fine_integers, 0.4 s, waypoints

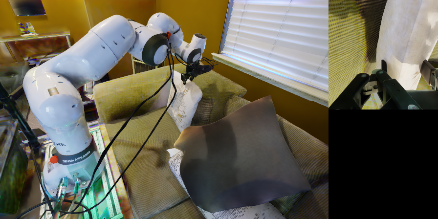R 725 372 398, 5 28 -96, -100 -7 -7, 54. Camera 100 -475 919, 37 72 -59, 89 -46 0
72477,37182,39770,-21251,19650,2243,5361

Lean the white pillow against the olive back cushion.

74304,38049,36709,-20885,19097,2774,1366
